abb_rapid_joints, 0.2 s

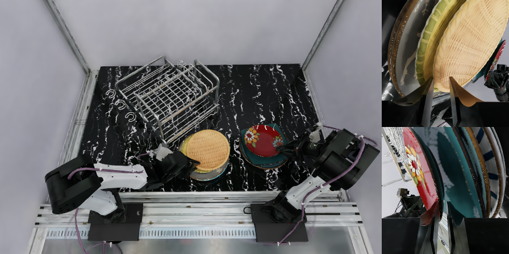R joints -45 98 48 -52 -57 -12, 238 -342 86, 51 67 -54, -35 -42 -84, 7. L joints -63 81 26 11 -18 -106, 180 7 65, 59 -47 -66, 51 -41 75, 21. Camera -169 11 963, 50 1 -86, 0 -100 -1
T_ROB_R: MoveAbsJ [-45.1,98.5,48.5,-51.5,-57.3,-12.4], vmax, fine, tool0;
T_ROB_R: g_MoveTo 6.9;
T_ROB_L: MoveAbsJ [-62.6,80.7,25.7,10.9,-17.6,-105.9], vmax, fine, tool0;
T_ROB_L: g_MoveTo 21.0;

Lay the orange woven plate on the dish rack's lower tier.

T_ROB_R: MoveAbsJ [-45.6,97.7,49.5,-53.9,-59.8,-13.5], vmax, fine, tool0;
T_ROB_R: g_MoveTo 0.0;
T_ROB_L: MoveAbsJ [-62.7,80.6,25.6,10.0,-18.2,-105.7], vmax, fine, tool0;
T_ROB_L: g_MoveTo 19.9;
